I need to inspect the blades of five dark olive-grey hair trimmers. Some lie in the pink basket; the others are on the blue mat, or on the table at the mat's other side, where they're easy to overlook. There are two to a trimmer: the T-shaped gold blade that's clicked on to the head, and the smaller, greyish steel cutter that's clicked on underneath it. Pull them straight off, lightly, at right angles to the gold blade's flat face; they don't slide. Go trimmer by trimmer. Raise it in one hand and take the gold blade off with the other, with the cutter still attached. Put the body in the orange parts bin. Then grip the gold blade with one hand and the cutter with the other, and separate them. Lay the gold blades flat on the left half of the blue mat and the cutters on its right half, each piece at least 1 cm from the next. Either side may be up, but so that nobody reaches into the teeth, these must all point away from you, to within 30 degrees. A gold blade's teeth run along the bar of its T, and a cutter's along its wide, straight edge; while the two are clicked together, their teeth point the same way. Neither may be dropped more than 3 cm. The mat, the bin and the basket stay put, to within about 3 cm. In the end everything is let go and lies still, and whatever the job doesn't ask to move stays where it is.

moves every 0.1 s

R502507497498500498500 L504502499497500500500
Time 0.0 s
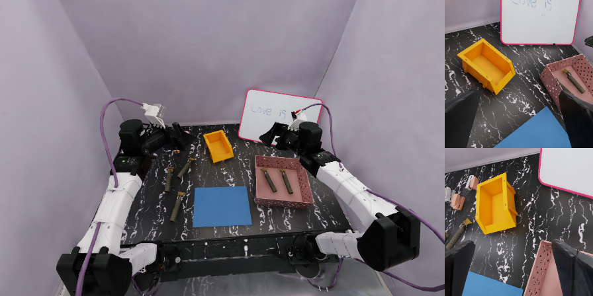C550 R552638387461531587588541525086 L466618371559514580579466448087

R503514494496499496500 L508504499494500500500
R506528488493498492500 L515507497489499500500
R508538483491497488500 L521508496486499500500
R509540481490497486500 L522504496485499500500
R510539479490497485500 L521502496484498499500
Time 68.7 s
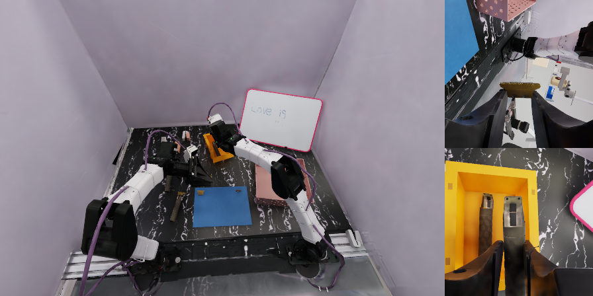C550 R499675420486554583590472533022 L489656342593537509537407501025

R481519525493498508490 L515500479506503484490
R488529515493498506490 L517498478507504483490
R498539502491498502490 L516495482508503483490
R498536501492498503490 L514492487508503485490
R497532502493499503490 L511492490508502487490
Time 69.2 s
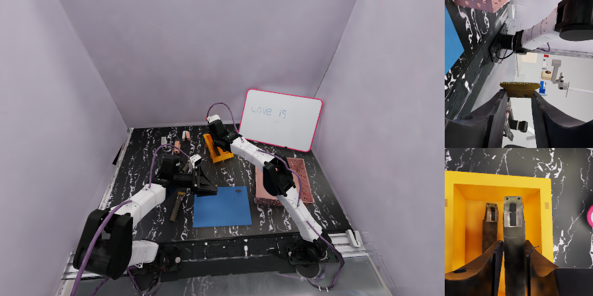C550 R497684425486559580591475534022 L495659334597522508522402497025

R497528503494499504490 L509490493507502490490
R497526502495499503490 L507492491506502491490
R496521503496499504490 L507494491505502492490
R495516503497499504490 L506497490504502493490
R495515503497498504490 L506498490504501493490
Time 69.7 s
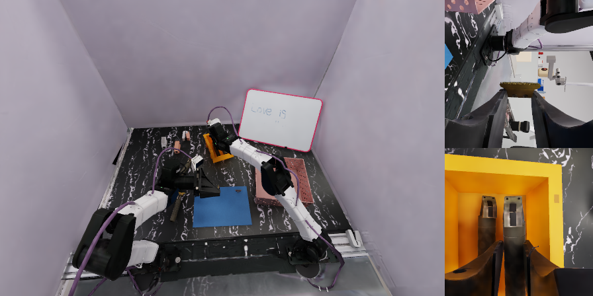C550 R498691425487562578591475535022 L497657332599512507513401490025

R495516503497498504490 L505499491503501494490
R495515503497498504490 L504501493502501495490
R495514503497499504490 L505502494501500495490
R495514503497499504490 L505503493501500495490
R495511503498499505490 L504504493501500496490
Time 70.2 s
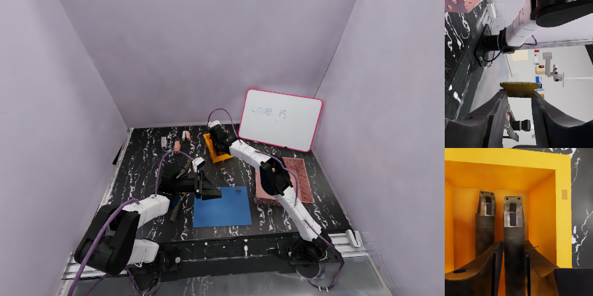C550 R498695425488564576590475535022 L499657330600506506507401487025

R494507504499499505490 L503502496
R494503504499498505514
R494502504499498505507 L501502499
R494502504499498505506 L501504499
R494502504499499505500 L501505499
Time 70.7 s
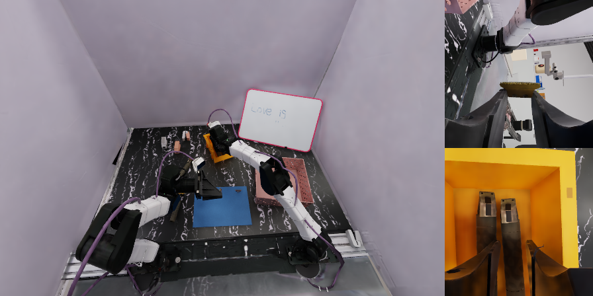C550 R498695425487564576590476535029 L499656329600504506505401485025

R495502504499499505500 L501505499
R494502503500499504500 L501504500
R496504501 L501502502
R497503500 L501501503
R498503499 L500500502
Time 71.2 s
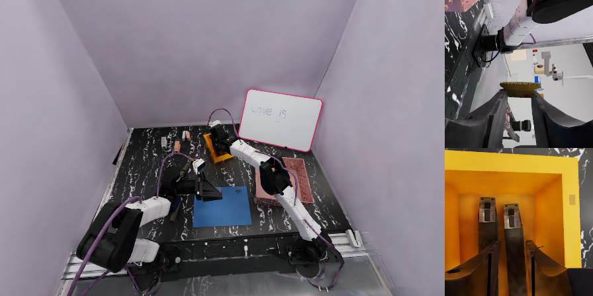C550 R497695426484564575591480536029 L499657329600504506505401486025

R499502499
hold
R500502498
R501502498
R501502498
R501502498
R501503498
R501503498
R501503498
R502502499
R502502499
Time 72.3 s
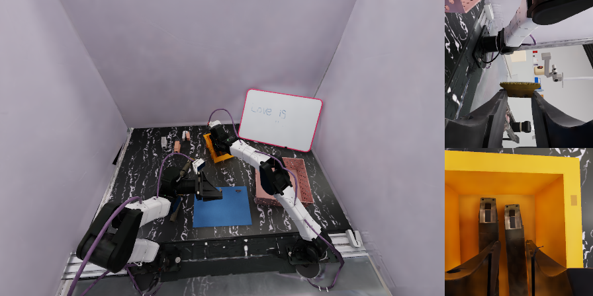C550 R497696426484564575591480536029 L499657329600504507505401487025

hold
hold
hold
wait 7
R500493499 L505500500
R500488498 L510500500
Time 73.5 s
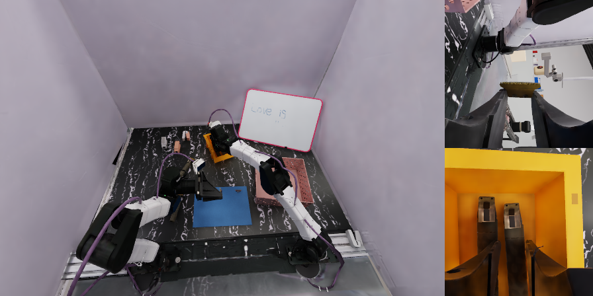C550 R497696426484564575591480536029 L499657329600504507505401487025

R498474496503500500500 L523500501
R498459494504499501500 L534500503
R497445490505499503500 L535499506
R495431487505498505500 L532495511501497499490
R494435489505498506500 L520490514503495498490
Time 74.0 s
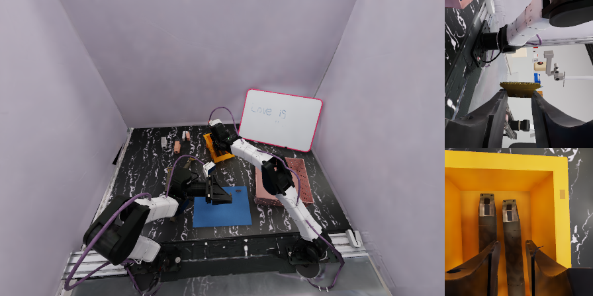C550 R498689424484563576591480536029 L509660327600507503507401489025

R495437483501496511500 L513490514503496498490
R498447475495494515500 L507490512503496498490
R502457464489492519500 L506491510503498498490
R501457459487490523500 L506492509502498498490
R506461456486490526500 L505491508502499498490
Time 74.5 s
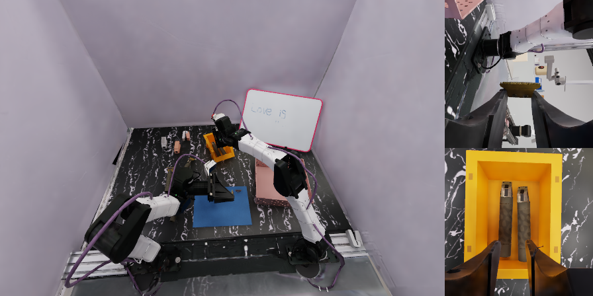C550 R499676414470566569590496542029 L511659329600507506507401488025

R507465455486490528500 L505493507
R505470453486490530507 L503495504
R501471454487489531507 L502498501
R498470454487488532505
R497468455488488532500
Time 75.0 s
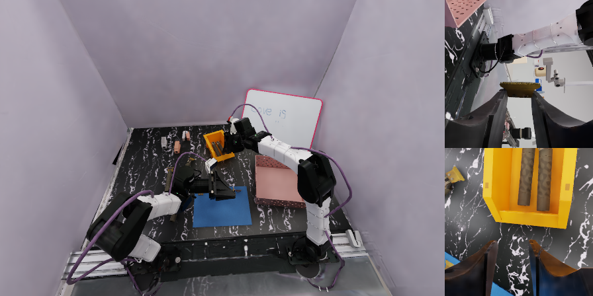C550 R507673396448568552584530545035 L512657330600505507506401487025

R497466454488488532500
R498466453488488532500
R498466452488487532500
R499467452488487532500
R500467451488487532500
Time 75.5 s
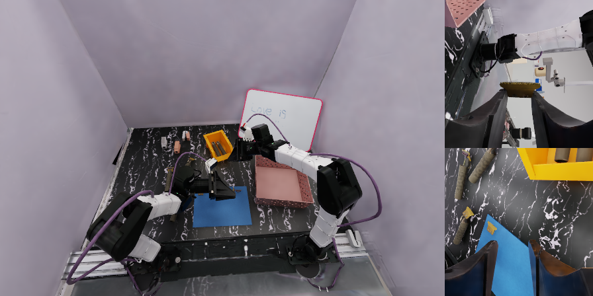C550 R511670380426558534567562541035 L512657330600505507506401487025

R501467450488487531500
R502466450489486531500
R503465450489486531500
R505465450489486531500
R506466449489485531500
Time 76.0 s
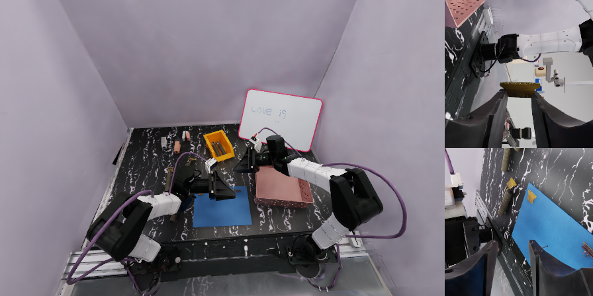C550 R516666362409537519542586530035 L512657330600505507506401487025

R505467449489485531500
R503467451490485529500
R501469463494487523500
R497470468497488520500
R495472473499489517500
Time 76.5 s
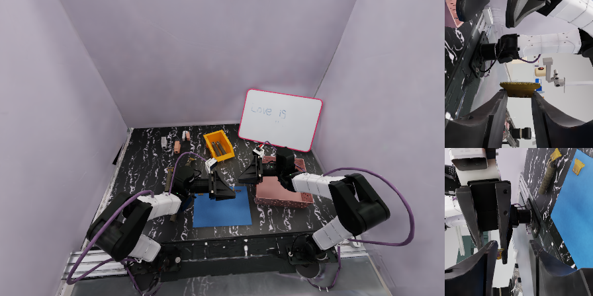C550 R517662349401514508515597518035 L512657330600505507506401487025

R494478472499490515500
R494484477498491511500
R492489480499491508500
R492492485499492505500
R492495486500493503500
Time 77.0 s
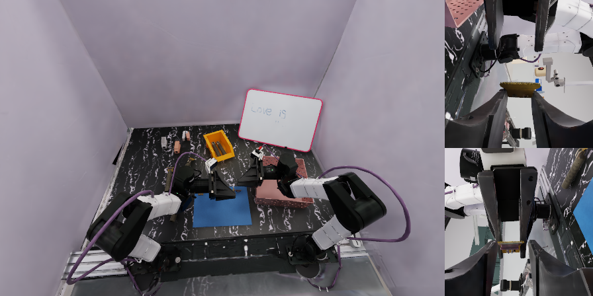C550 R515657343400503502503599516035 L512657330600505507506401487025

R492498487499493502500
R493500488499494501500
R493502489499494501500
R493503490499494500500
R494503491499495500500
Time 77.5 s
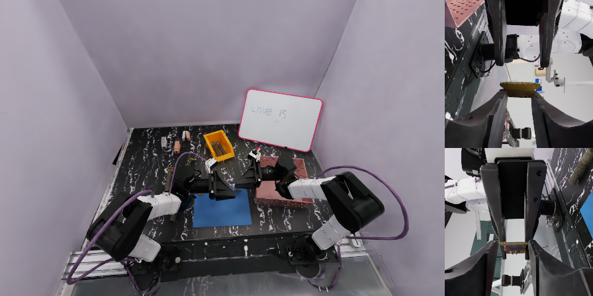C550 R513656340400501498500599517035 L512657330600505507506401487025

R496503493499496500500
R498502495499496500500
R499502496499497500500
R499503496499497500500
R499503496499497500500
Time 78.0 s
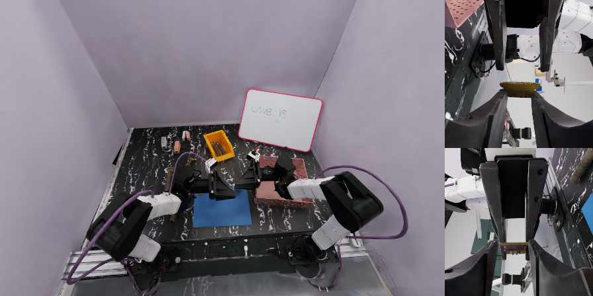C550 R512656340400500497500599516035 L512657330600505507506401487025

R499503496499497500500
R499502496
R500500497
R500499498
hold
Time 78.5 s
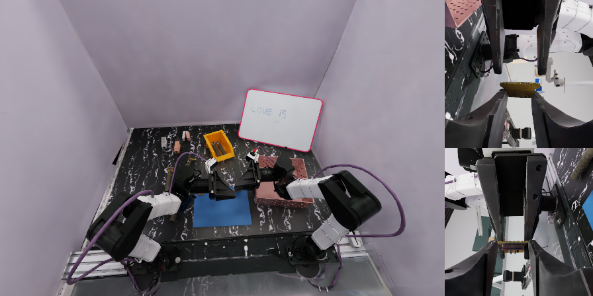C550 R512657339400500495500599516035 L512657330600505507506401487025

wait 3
R500500499499500499500
R499500497499499499500
R499500495498498499500
R498500493498497499500
R497500492498497499500
R496500492498497499500
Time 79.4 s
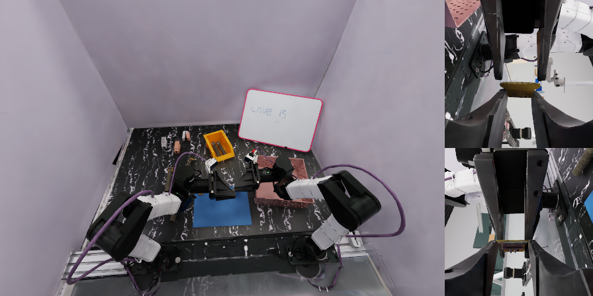C550 R511657337400501492499599515035 L512657330600505507506401487025

R495500491498496499500
R496500492498497500500
R496499493498497500500
R497500493498497500500
R497500494
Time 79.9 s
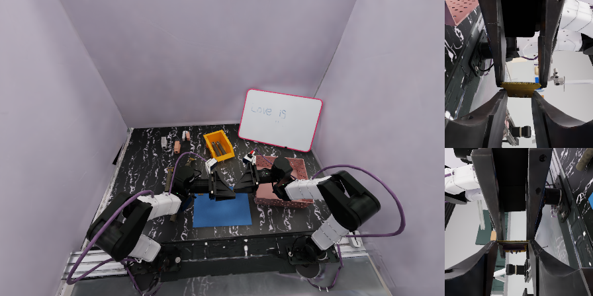C550 R510657335401501490499599513035 L512657329600505505506401487025

R498500496
R499500498
R499500498
R499500498
R499500498
R499500498
R499500498
R499500498
R499500498
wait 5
R498500499
R497500499501500500500
R496500499
R495500499501501500500
R495500499501501500465
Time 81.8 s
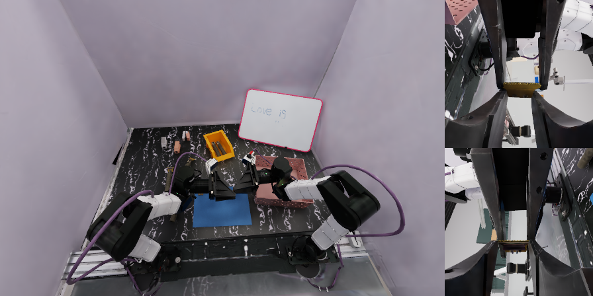C550 R510657335401501489499599513034 L512657329600505505506401487025

R495500499501501500465
R496500499501501500468
R496500499501501500469
R496500499501501500469 L500500502
R496500499 L500500502
R501500499 L495500502
R506500499 L490500502
R511500499 L486500501
R514500499 L483499500
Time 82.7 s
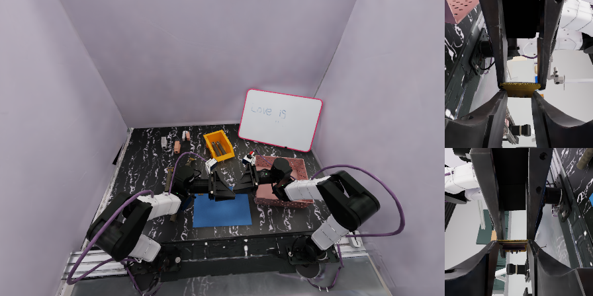C550 R510657335401501490499599513033 L511658329600506505506401487025

R517499499 L481499499
R519499498 L480498499
R519497501 L483499496
R516494507503503501490 L488502489499504500490
R516493509503504501490 L488504487498505500490
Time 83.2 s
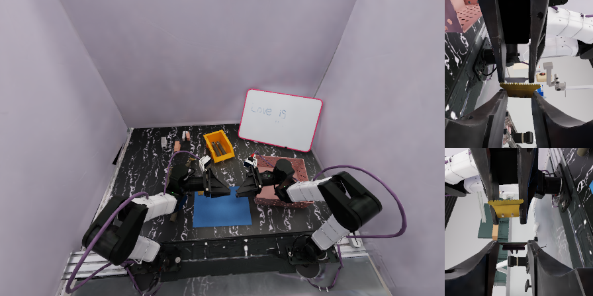C550 R513659332401501485499599512033 L507656333599505511506401485025

R515493509503504501490 L487504486498506500490
R514494509502505501490 L488504485498506500490
R511494509502505501490 L490502485499506500490
R509495509502505501490 L492502484499507500490
R508494509502505501490 L493502484499507500490
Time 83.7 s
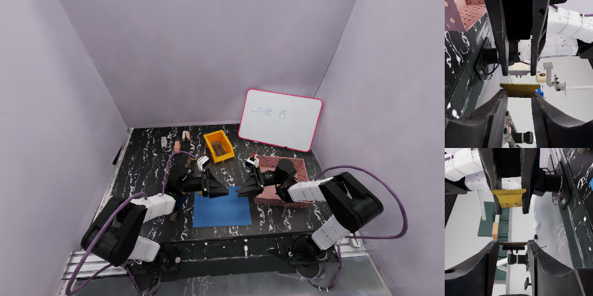C550 R515658332401501484499599512033 L505657333599505512506401485025

R508495509502505501490 L494503485498506500490
R508495510502506501490 L494503486498506500490
R507495509502505500490 L495502487498506500490
R504496505502503500490 L496500491499505500490
R501499502 L498500494499503500490
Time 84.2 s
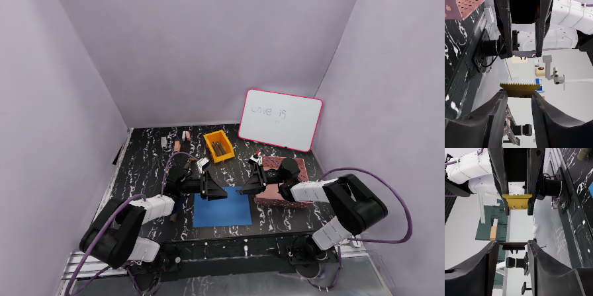C550 R517656333401500488498599515033 L504657330600504507505401486025

R500503502 L499501497
R499504502
R499504502
R499503502
R499502502
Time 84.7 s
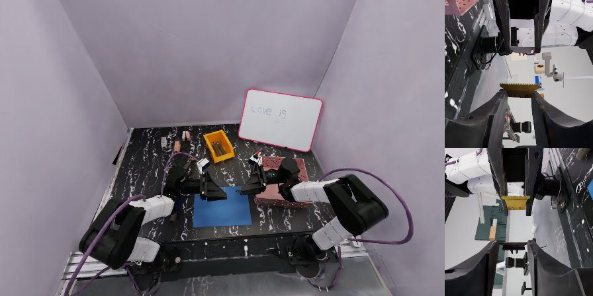C550 R517657333401501488499599514033 L503657329600504505505401486025

R499501502
R499501502
R499500502
R499500502
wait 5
R500501501500501498490 L499503502499499503490
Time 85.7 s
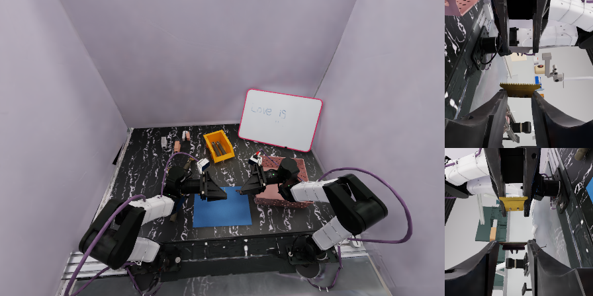C550 R517657334401501488500599514033 L503657329600505506505401487025

R500503502500501495490 L497505502499499506490
R501509504500502488490 L493511504499499513490
R501511505501502482490 L489513507501499518490
R502516506501502476490 L486515509503499523490
R504525503499502472490 L484521508501499527490
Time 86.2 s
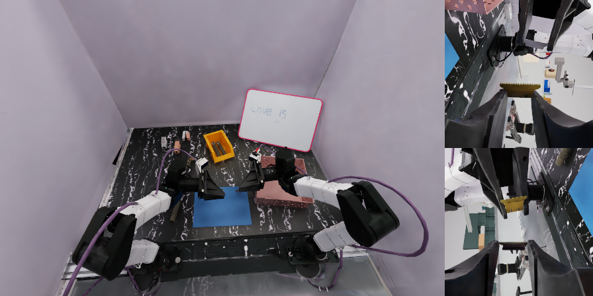C550 R516659338402516493515597517033 L501661332597521508522403490025

R506535500495502468490 L482529503498500530490
R508539496494502467490 L480531501497500532490
R507537493494501467490 L478531500497501532490
R508536494494501467490 L477532501497500532490
R508534495494502467490 L477530502497500532490
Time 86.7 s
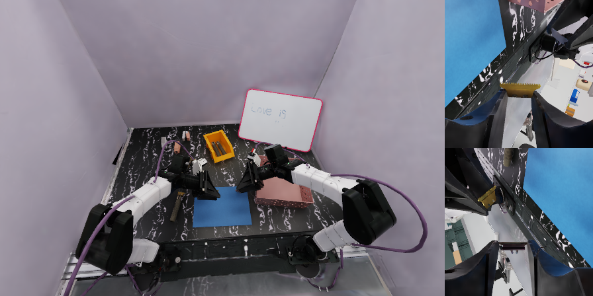C550 R517670341414551496550585514033 L495671334583555508555417496025

R508531497496502468490 L477527503498500531490
R508529498496502469490 L479525504498501531490
R508528500497502469490 L479523505498501530490
R509526501497503469490 L480523504498502530490
R509525501497503469490 L480522505498501530490
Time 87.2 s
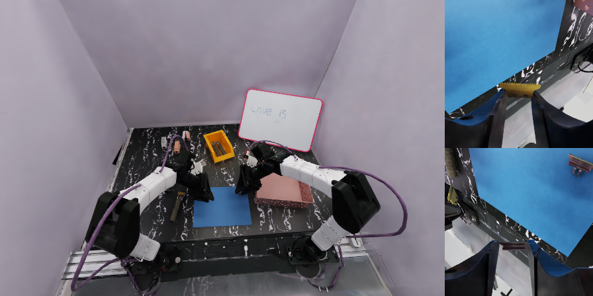C550 R518680343439579498578561511033 L487682336558582505582442502025

R510524501497503469490 L480521505499501531490
R510523502497504469490 L480520506499501531490
R511523501497505469490 L479519507499500531490
R511522501497505469490 L478518508499499530490
R511521500497506469490 L478518508498499530490
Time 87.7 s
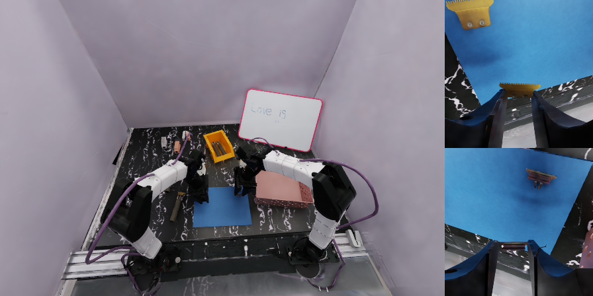C550 R519689345470595499595530511033 L480691338525597501597475503025

R511521501497506469490 L479518508498498529490
R511521499497506474490 L483519506499499524490
R512519497497506479490 L487517504500499518490
R512516495498505484490 L491514502500499512490
R509509495498505488490 L495508502500499508490
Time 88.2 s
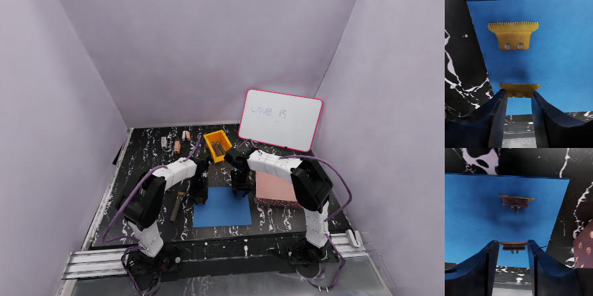C550 R521698347495600499600505507033 L475699339502600498600498504025

R505506496499503493490 L498507501500499505490
R502505496499503496490 L500507501
R502506496499502497490 L502507501
R502508495499502497490 L502508500
R502511495499502497490 L501509498
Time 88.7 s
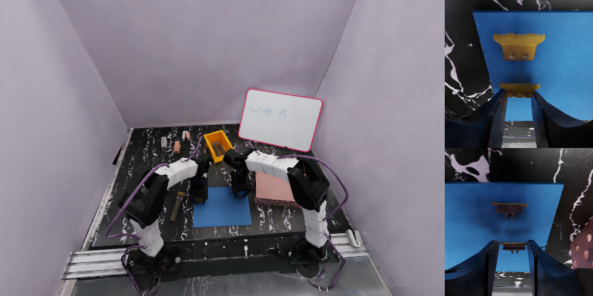C550 R522700347499600500600501507033 L475701340500600499600501505025

R502510494498502497490 L500508496
R502509493498502498490 L500506495
R502509492498502498490 L500505496
R502507492498502498490 L500504496
R503507491498502498490 L500504496
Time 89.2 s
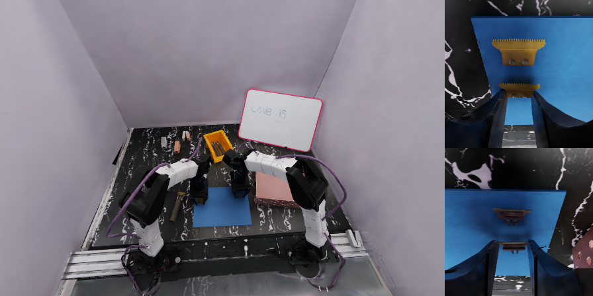C550 R522701348498600500600501507033 L475702340500600499600500505025

R504507490497502497490 L500503495
R504507490497502497490 L500503495
R504507490497502497490 L500502497
R504506491497502497490 L500501497
R503504494498501498514 L500501498499501501516
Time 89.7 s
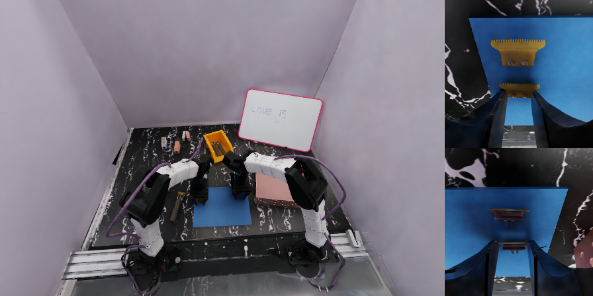C550 R522702346500600499600500505033 L475702340499600499600501505025

R502501497499501499514 L500501498499501501516
R502500499500500500513 L500502498499501501515
L502502498
L503502498
R499498502 L503502498
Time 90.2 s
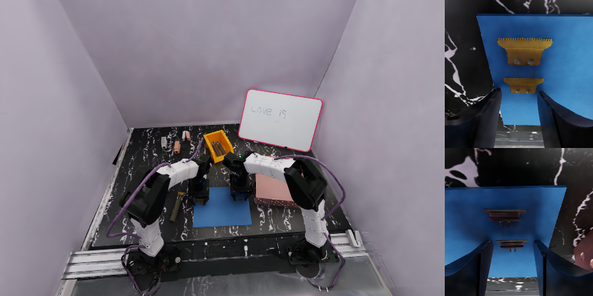C550 R523703346501600498600499505045 L474702340497600499600503505039

R499498502 L503502498
R499497502 L503502498
R499497502 L503502498
R500498501 L503502498
R499498501 L503502498
R499498501 L503502498
R500498501 L503502498
R500498501 L503502498
R500498501 L503502498
R500498501 L503502498
R500498501 L503502498
R500498501 L503502498
R500498501 L503502498
R499498501 L503502498
R499495501 L503499499500500498500
R498492502502500501500 L504496500501500497500
R497484504504500503500 L505488502504500496500
R495477506506500505500 L506480504507500494500
R495468506507501507500 L506470507509501493500
R496463506506501507500 L504461510512501492500
R498456506502503510500 L496456524514505492500
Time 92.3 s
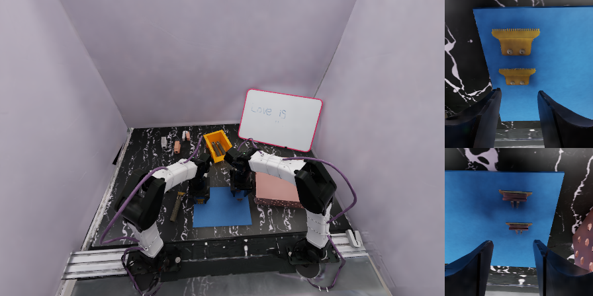C550 R521694347494600505600506505045 L475698341500600505600499503039

R500450507499504512500 L489456535516509493500
R501448509496506515500 L484464546516512494500
R501448510495506517500 L480470552518513495500
R500452507493505518500 L480475553518515496500
R499455505492504518500 L483480556520517495505
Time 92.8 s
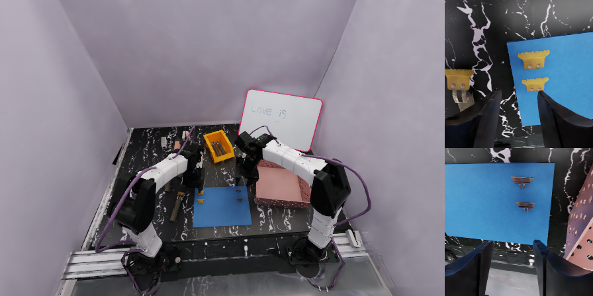C550 R523677353479598505598521496045 L468692352505598517600496492040

R499456506492504518500 L485482560521517495505
R498455507493504518500 L485485562521517495500
R497464503494502515500 L490487550517514496500
R497463503494502515500 L490486551517514496500
R497462503494502516500 L490485553518514495500
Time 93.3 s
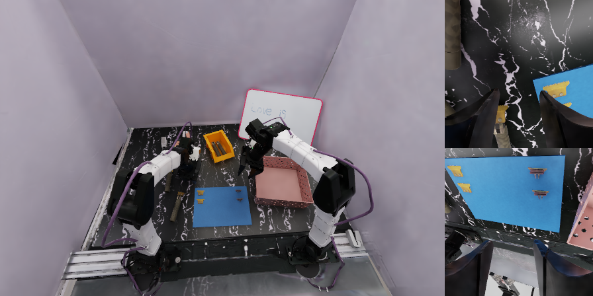C550 R524665357465594501593535488045 L462692366511595529597496476043

R497458506494503517500 L487484558520514495500
R497465506495503515500 L488484551518512495500
R496470503495502514500 L491483547517511496500
R495476500494501512500 L494481543516511496500
R495477501494501512500 L495481542516510496500
